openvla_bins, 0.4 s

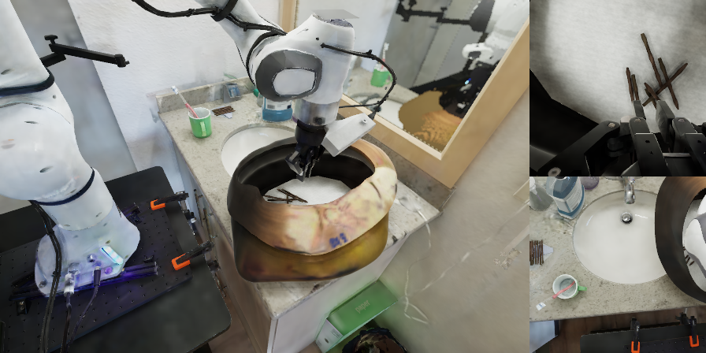R 98 -6 663, -3 72 69, -72 46 -52, 18. Camera 565, 3 -72 -69

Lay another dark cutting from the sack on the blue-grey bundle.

136 151 146 129 112 113 62
